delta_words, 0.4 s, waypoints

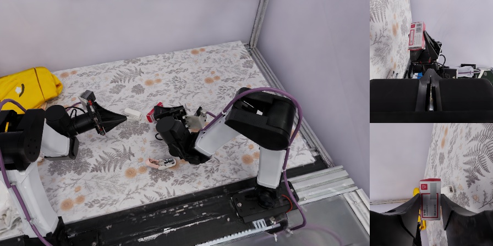R -85 682 536, -17 21 96, 25 95 -16, 36. L -204 652 490, 88 1 47, 0 -100 3, 0. Camera 795, 0 81 58, 100 0 0

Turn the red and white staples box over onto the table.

R left 25 up 29 near 2 tipaway 7 cw 2 tipleft 10 close 3 L right 7 up 1 near 4 ccw 1
